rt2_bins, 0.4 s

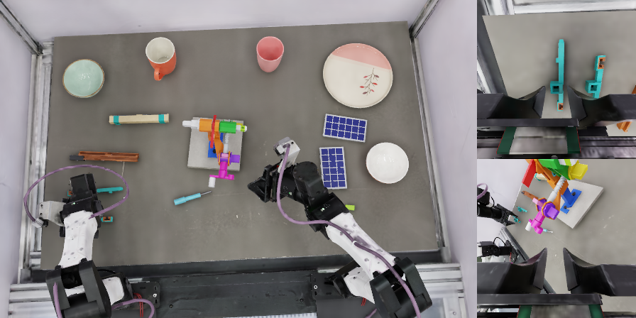R 271 -70 131, 51 71 -47, 47 -70 -54, 34. L 204 403 21, 1 49 -87, 100 -2 0, 48. Camera -14 -11 1441, 26 -1 -97, -5 -100 0

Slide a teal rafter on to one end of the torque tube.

0 128 128 128 128 128 128 153 129 128 128 128 127 127 239
